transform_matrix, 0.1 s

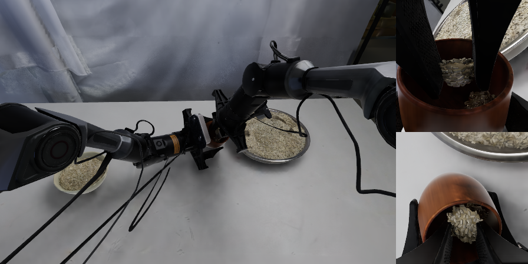R 467 -58 89, 36 32 -88, -82 -33 -46, 20. L 492 -49 56, 55 -78 -30, -73 -27 -63, 75. Camera 17 -12 495, 74 1 -67, 0 -100 -2
right matrix: 0.438 -0.825 0.357 0.467 -0.887 -0.333 0.319 -0.058 -0.144 -0.457 -0.878 0.089; gripper: 0.020
left matrix: -0.411 -0.726 0.551 0.492 -0.570 -0.267 -0.777 -0.049 0.711 -0.634 -0.304 0.056; gripper: 0.075

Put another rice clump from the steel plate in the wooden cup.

right matrix: 0.442 -0.823 0.357 0.459 -0.887 -0.342 0.310 -0.071 -0.133 -0.454 -0.881 0.111; gripper: 0.032
left matrix: -0.412 -0.726 0.551 0.492 -0.569 -0.268 -0.778 -0.050 0.712 -0.634 -0.303 0.056; gripper: 0.060
